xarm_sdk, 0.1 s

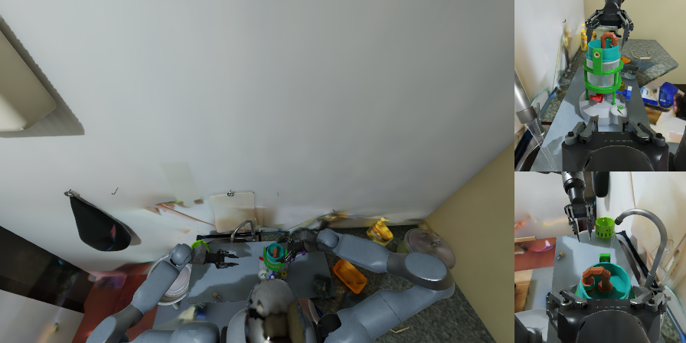R 378 -80 268, 14 73 -66, 98 -19 -1, 96. L 361 132 218, 4 -85 -53, -100 -5 1, 33. Camera -41 38 1313, 70 -3 -72, -5 -100 -1
right.set_servo_cartesian([378.1, -80.2, 267.8, -178.8, -48.3, 78.0])
right.set_gripper_position(788)
left.set_servo_cartesian([360.7, 132.1, 217.7, 179.1, -58.0, -86.1])
left.set_gripper_position(272)

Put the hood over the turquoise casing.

right.set_servo_cartesian([376.7, -98.8, 289.5, -179.3, -48.6, 78.2])
right.set_gripper_position(793)
left.set_servo_cartesian([382.6, 161.2, 214.3, 178.9, -52.0, -84.4])
left.set_gripper_position(231)
